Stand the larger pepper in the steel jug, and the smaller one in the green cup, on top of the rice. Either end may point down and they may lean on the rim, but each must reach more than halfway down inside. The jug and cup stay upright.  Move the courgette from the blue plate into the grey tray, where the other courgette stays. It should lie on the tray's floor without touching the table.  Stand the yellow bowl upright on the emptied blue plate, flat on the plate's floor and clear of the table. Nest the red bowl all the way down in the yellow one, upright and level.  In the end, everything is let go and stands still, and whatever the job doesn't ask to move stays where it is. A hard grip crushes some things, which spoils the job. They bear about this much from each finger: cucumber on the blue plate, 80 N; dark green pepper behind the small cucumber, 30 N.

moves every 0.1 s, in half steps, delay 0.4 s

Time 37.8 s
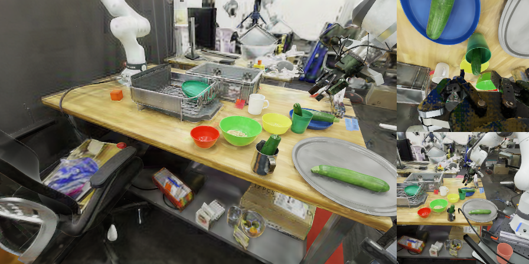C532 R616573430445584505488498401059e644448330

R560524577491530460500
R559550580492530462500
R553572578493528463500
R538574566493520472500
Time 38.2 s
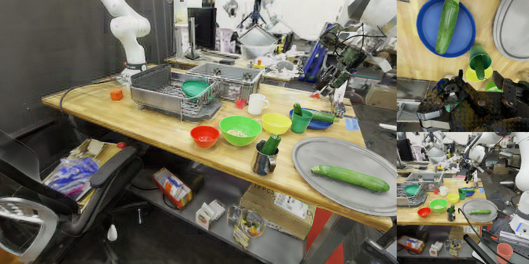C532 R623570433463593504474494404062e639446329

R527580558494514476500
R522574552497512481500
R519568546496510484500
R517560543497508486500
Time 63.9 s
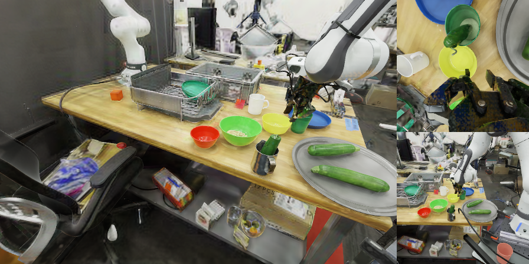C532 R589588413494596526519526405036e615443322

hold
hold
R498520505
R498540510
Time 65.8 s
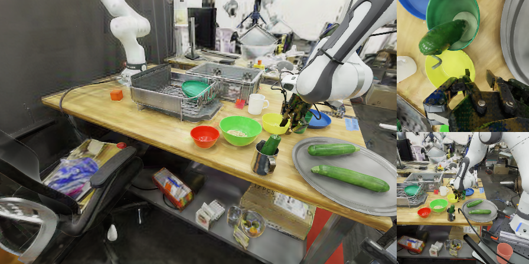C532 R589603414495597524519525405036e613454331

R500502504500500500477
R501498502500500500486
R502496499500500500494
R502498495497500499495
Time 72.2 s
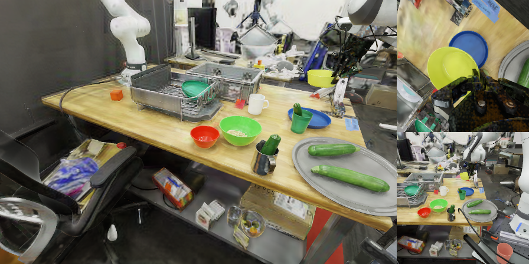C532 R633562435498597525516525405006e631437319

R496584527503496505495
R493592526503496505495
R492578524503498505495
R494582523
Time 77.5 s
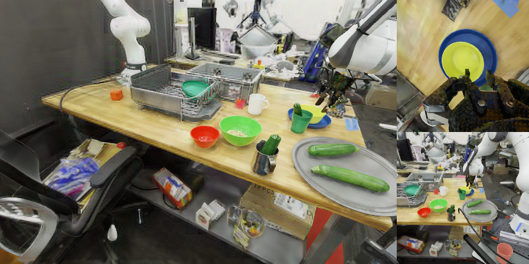C532 R633587439494596528519529406037e635451333

R422452434495486498500
R445470449493492499500
R444480452493494499500
R438484453495496498500
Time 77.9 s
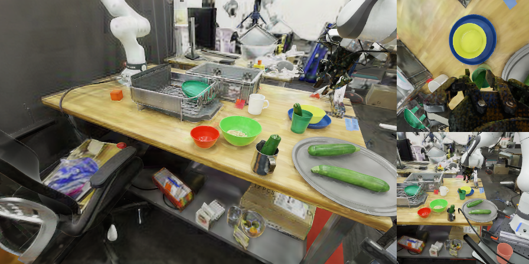C532 R619566432490595528532530410037e632438320

R426484452495496498500
R436486458
R433486460497498499500
R433488460497498499500
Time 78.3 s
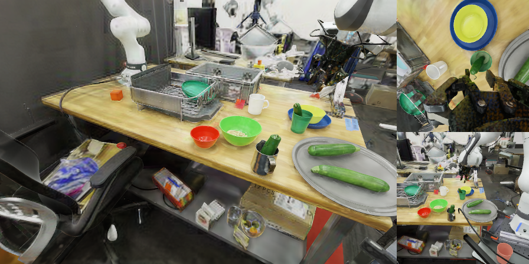C532 R609563426489596527537529412037e629434315

R426488457497498499500
R440490466
R437490465499498498500
R433490465
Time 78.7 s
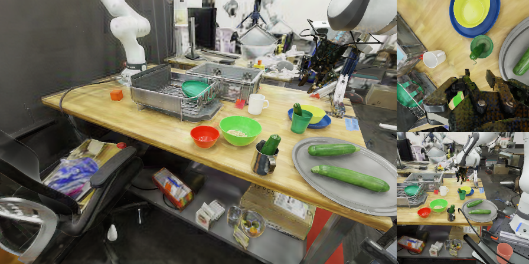C532 R599563422488596525539528412037e627433313

R425490462502498499500
R439488468
R436488467502498499500
R434488468
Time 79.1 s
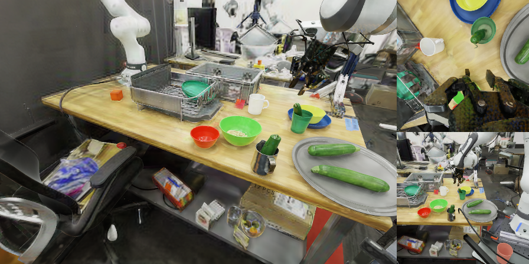C532 R588563416487596524542527413037e624432311

R425490467502498499500
R438490471
R435490470
R434490471502500499500
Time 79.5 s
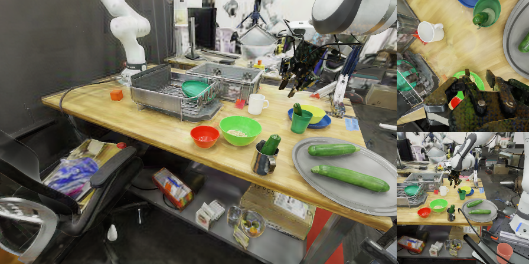C532 R577563411487596523544527414037e621432309

R424492469502498499500
R438492475
R435492477503498501500
R428494478
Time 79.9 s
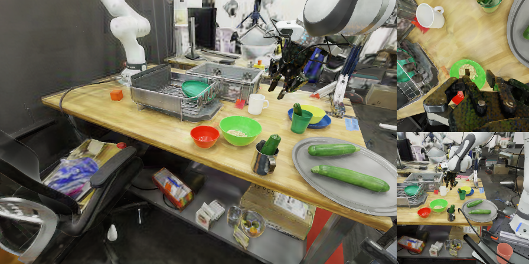C532 R566562406487596523547526415037e617432307

R418496477503498501500
R431496484
R427506485502498499500
R424514487502496499500
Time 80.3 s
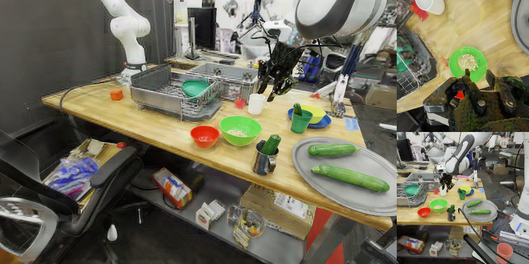C532 R555562400486596522549526417037e615432306

R414522485502494499500
R427522493
R428534494502496499500
R428544496503494501500
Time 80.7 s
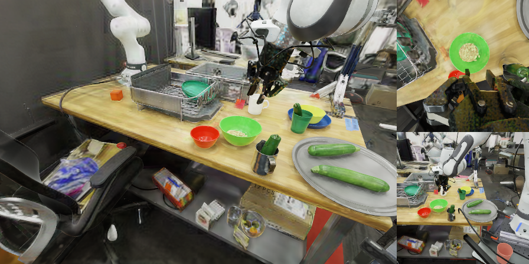C532 R545562394485596522551527419037e612432304

R422554493503492501500
R434546498503494501500
R441552503503494501500
R450550508503494501500
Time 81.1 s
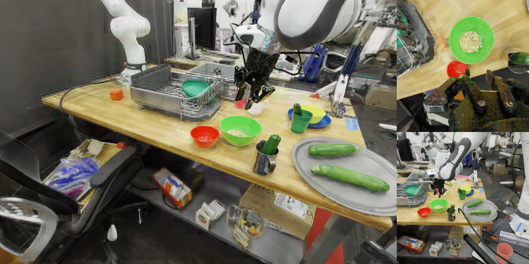C532 R535565390484596522555527421037e607434305

R457550508503494501500
R460546509
R465538511501496502500
R468532512
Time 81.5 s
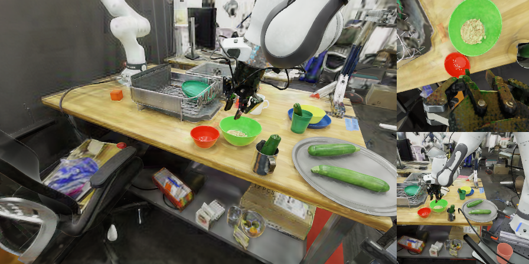C532 R527572386483596521559527424037e602438308

R473526514501496502500
R476522515
R479522515
R480522514503496501500
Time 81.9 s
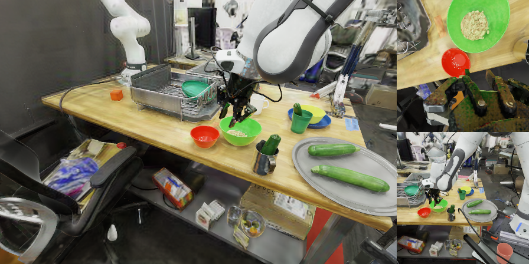C532 R524578385483596520562527426037e599442310

R480522514
R482518514
R482512514
R482508514
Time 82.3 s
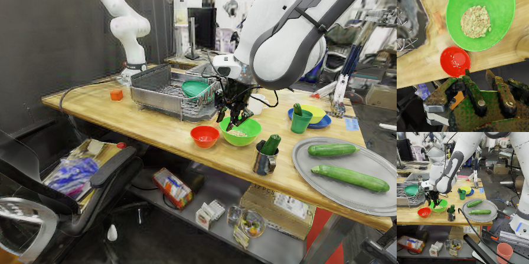C532 R522582385482596520563527427037e597444312

R484504513
R484504513
R488504511
R493504508
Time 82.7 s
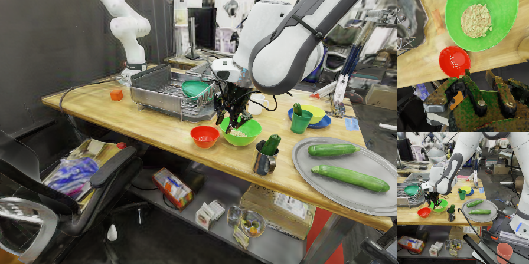C532 R522583385482596520563527427037e596446313

R496504505
hold
hold
hold
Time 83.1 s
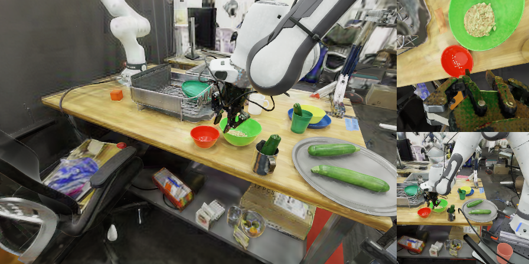C532 R520584386482596521564528429037e596447313

R503498501
R502498499
hold
hold
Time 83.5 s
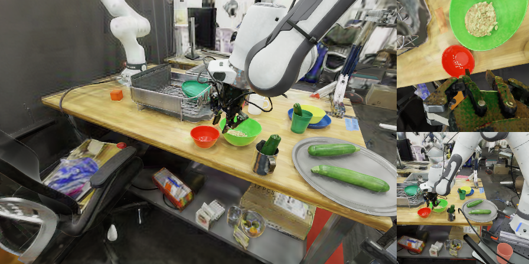C532 R519584386482596521564528428037e595447314

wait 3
R499518503
R495536507
R488562513
R483580520
R482580523
R482574523
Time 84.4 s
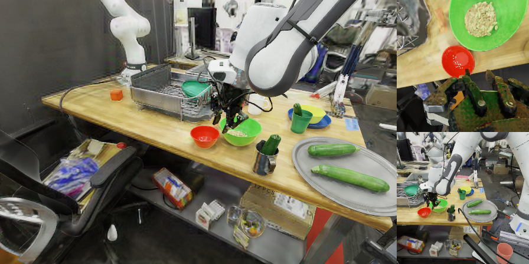C532 R519585386482596521563528428037e595448314

R485558523
R487546522
R490528521
R495516516
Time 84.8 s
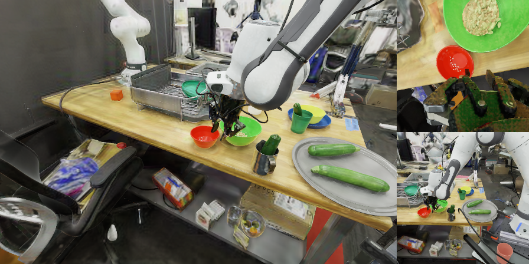C532 R518594387481596520563527428037e592454318

R497508513
R499504512
R500504509
R502506508
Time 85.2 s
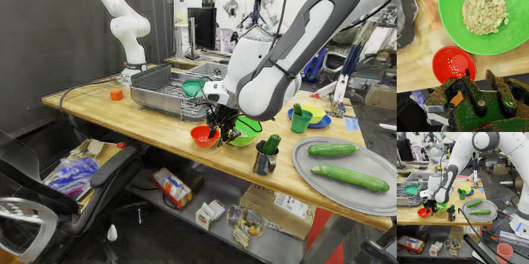C532 R516600388481596520563527428037e590459320

R502506508502498499464
R501506506502498499464
R499504503502498499468
R498502501500498500477
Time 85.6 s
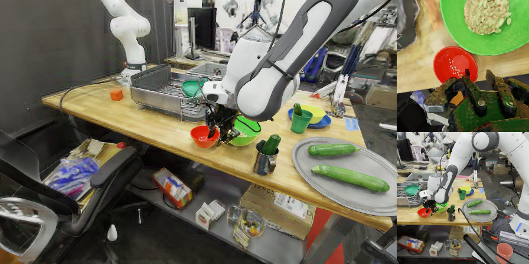C532 R516600389481596520563528428037e590460321

R499500498500498500486
R499500498500498500494
R503502496499498498494
R503502496499498498494
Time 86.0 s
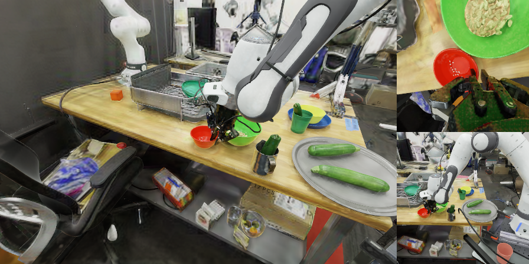C532 R516601390481596521563528428011e589460321

R503502496
R503502496
R503502496
R503502496
R495486494
R485468492
R484434490
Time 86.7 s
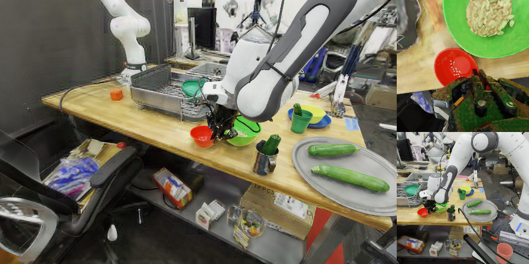C532 R516600390481596521564528428006e589460321

R487400491
R493374495
R500362496
R507378492
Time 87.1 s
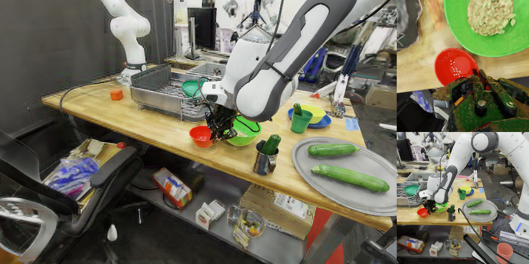C532 R514600390481596521565528429006e590459320

R512398485
R517434480496504500494
R517462480496504500494
R515478481496504500494
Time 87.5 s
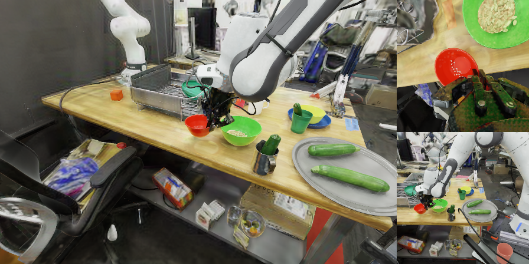C532 R511586391481596522565529430006e591454317

R514486484494504501494
R511484486496504502494
R510482488496504502494
R508482489496504502494
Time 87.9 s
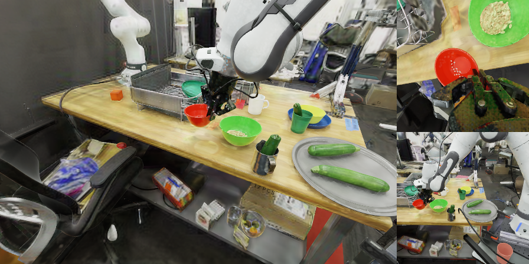C532 R512578391482596522566529430006e594448314

R507484492496504502494
R506488495
R503496496
hold
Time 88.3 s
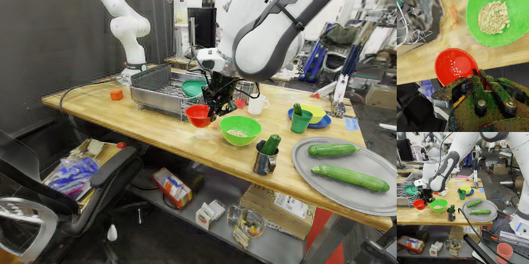C532 R512577390482596522565528430006e595448313

R497504499
R498506501
R497504504
R497504504
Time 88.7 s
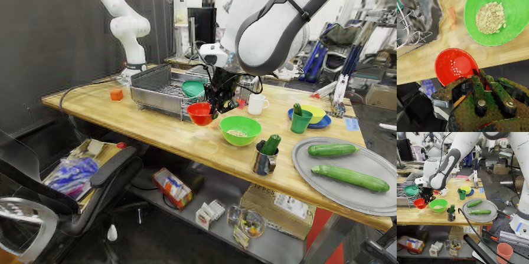C532 R514575389481596521564528429006e596446313

R497504504
R497504504
R497502504
R497502504
R501476506500510500494
R505450506501518502494
R534420519503530501494
R565394530504538498494
R589404533503534496494
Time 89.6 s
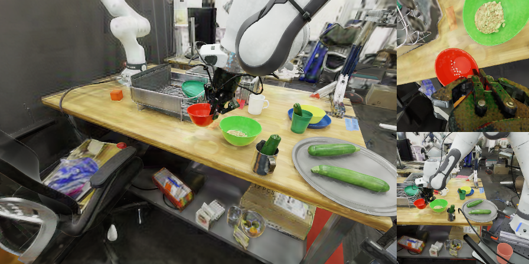C532 R514575389482596520564527428006e597445312

R602424529501528497494
R604450523501522497494
R582472512499514498494
R581484513499512498494
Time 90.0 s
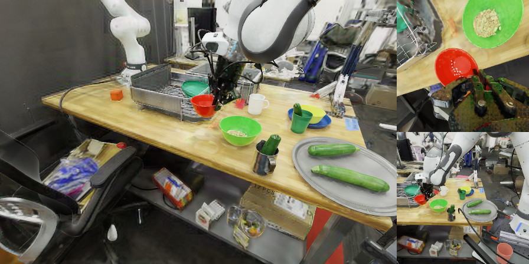C532 R518565394484596524551529419006e600441310

R582490516500510500494
R592490523502510499494
R578490521502506499494
R577488524503504501494
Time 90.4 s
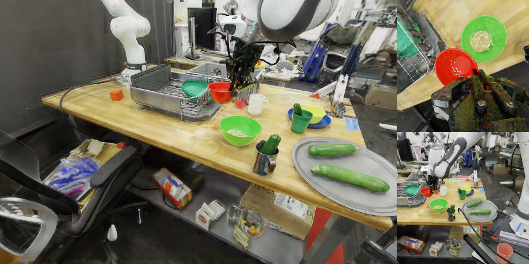C532 R531559399487596526543529414006e605436307

R578486525504502503494
R585486531504504503494
R572486526
R574486527505502502494
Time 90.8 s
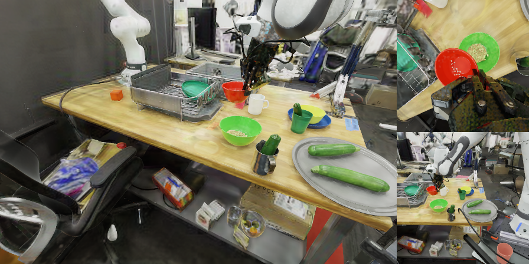C532 R543560403490596525537527411006e609435307

R575488529505502502494
R583488532505502502494
R570488527505500502494
R574488527507500501494
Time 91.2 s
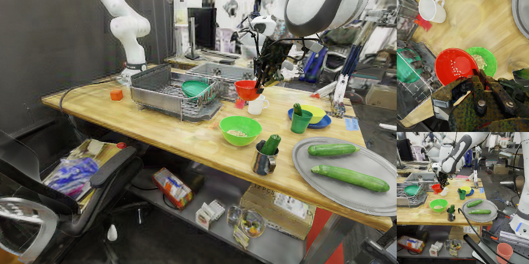C532 R553560407491596525533527410006e612434308

R577488528507502501494
R583488532505504502494
R570488527
R574486530505502502494
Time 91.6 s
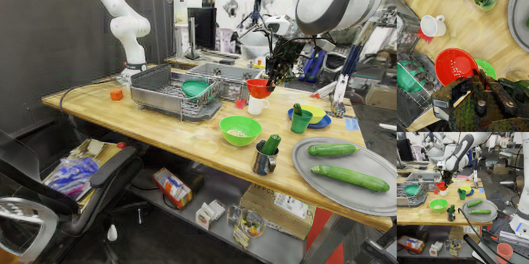C532 R564560412491596525530527408006e615433309

R576486531506502499494
R584488533506502499494
R568488528506500499494
R572488531505502502494
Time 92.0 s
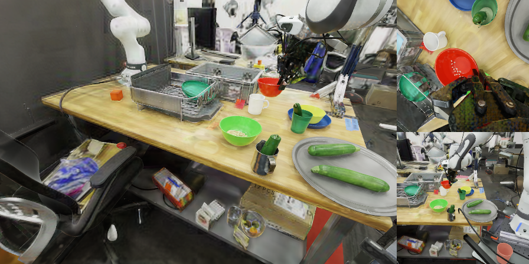C532 R577560417492596526525527407006e619433310

R573488533505502502494
R583488539507502501494
R567488535506502499494
R569488539506502499494
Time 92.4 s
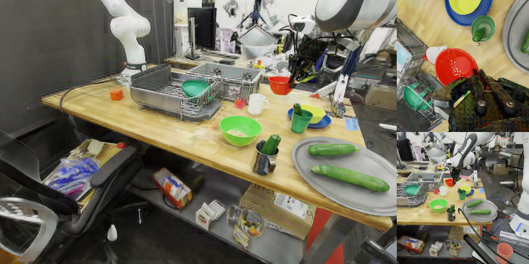C532 R587560421494596526522527406006e622433311

R571488542506502499494
R580490547504502500494
R567492542
R570502545504502500494
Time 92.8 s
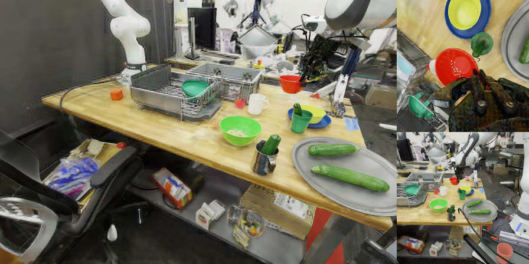C532 R599559425494596527518528406006e625433312

R571510547504504498494
R580516551504506498494
R564514546
R564528546504506498495
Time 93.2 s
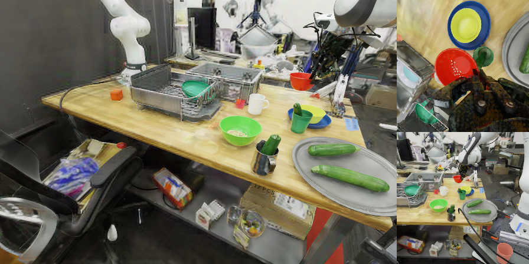C532 R609558429495596528514529405006e628433313

R562540547504508498494
R566554550504512498494
R553546547505508497494
R541560542505510497494
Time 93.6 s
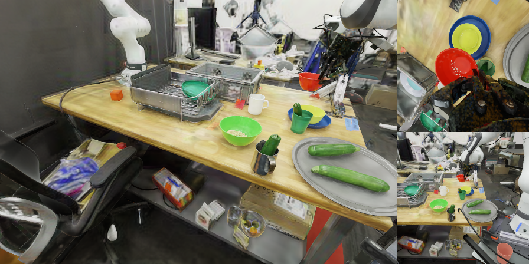C532 R620560433496596529509529405006e631435316

R528572537505512497494
R522586534506516499494
R516572532506514499494
R513576529507510496494
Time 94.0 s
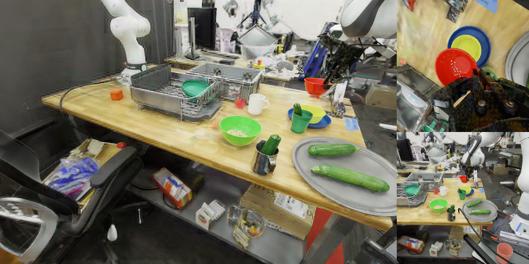C532 R628567436498596528503528404006e632439321

R508572529507508496494
R507568528507506496494
R505556527505504497494
R502548526505502497494
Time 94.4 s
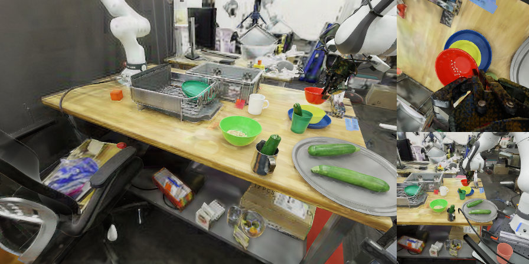C532 R631578437500596528496528404006e631445328

R499538525506502499494
R499532525508500498494
R498528523508500498494
R497522521506500499494
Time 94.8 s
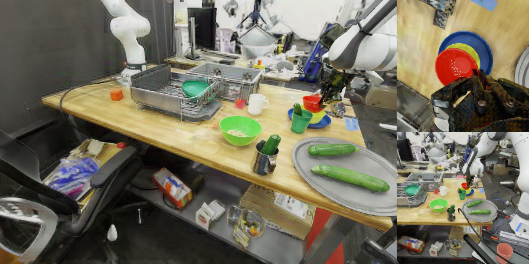C532 R632588437501596528494528404006e631451333

R497518521506500499494
R497516521506500499494
R497518521506500499494
R499520521506500499494
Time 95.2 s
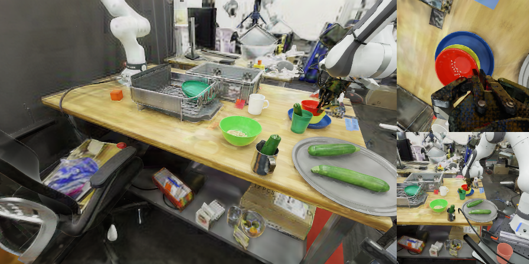C532 R632594438502596528493528404006e630454335

R499514521506500499494
R499510521506500499494
R499504521507500501494
R498500519507500501494
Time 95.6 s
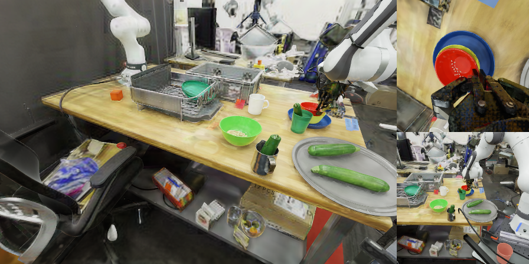C532 R632596438502596528493528404006e630456336

R498500519507500501494
R500500518506500499494
R499502516504498500514
R499502512502498499514
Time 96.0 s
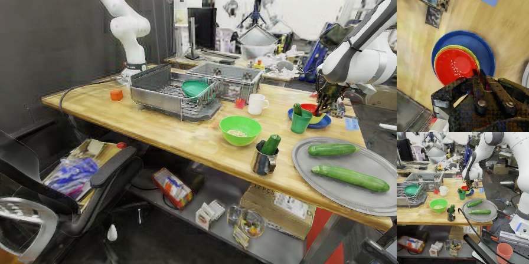C532 R632597438502596528493528404006e630457337

R501502506502498499514
R501500502500498500505
hold
hold
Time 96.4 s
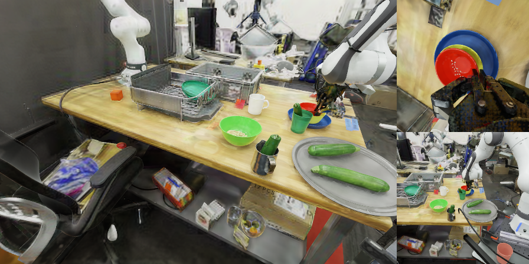C532 R632597440502595530493530405011e630458338

hold
hold
hold
hold
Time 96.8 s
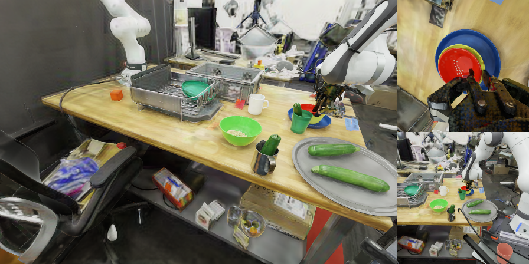C532 R632597441502595531493531405021e630458338

hold
hold
hold
hold
hold
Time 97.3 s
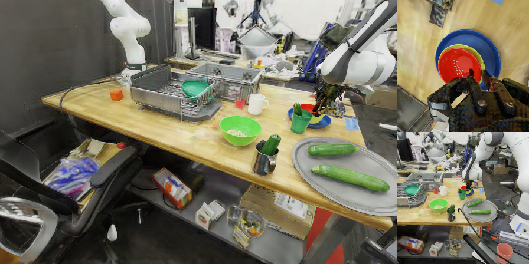C532 R632597441502595531494531405021e630458338

R500476491
R498454483
R497422472
R499398458
R499400449
R500408446
R501440450
